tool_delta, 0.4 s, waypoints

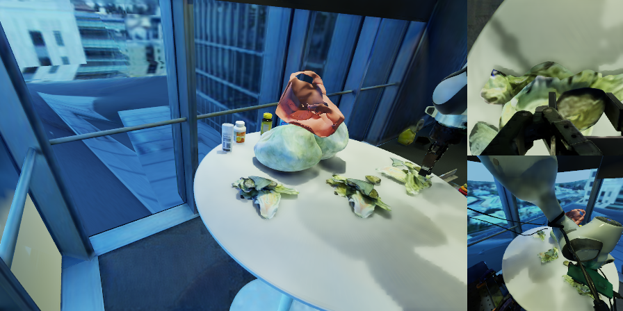R 657 378 635, 0 100 2, -77 1 -63, 54. Camera 444, 2 48 88, 100 -5 0

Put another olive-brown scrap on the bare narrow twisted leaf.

R482487509499502503499
